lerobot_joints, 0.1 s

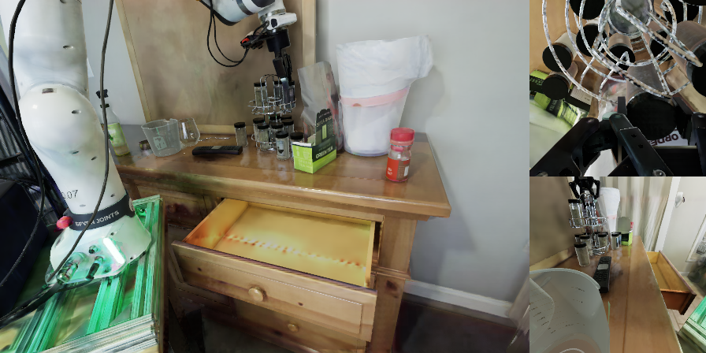R joints 19 14 10 -100 -14 117 72, 589 270 223, 14 -11 -98, 60 80 0, 45. Camera 219 -596 352, 25 86 -45, 94 -32 -10
{"j1.pos": 18.6, "j2.pos": 14.1, "j3.pos": 10.0, "j4.pos": -99.7, "j5.pos": -13.6, "j6.pos": 116.5, "j7.pos": 72.2, "grip.pos": 52}

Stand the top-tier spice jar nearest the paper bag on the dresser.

{"j1.pos": 18.8, "j2.pos": 15.6, "j3.pos": 10.1, "j4.pos": -97.9, "j5.pos": -13.5, "j6.pos": 115.6, "j7.pos": 72.0, "grip.pos": 7}
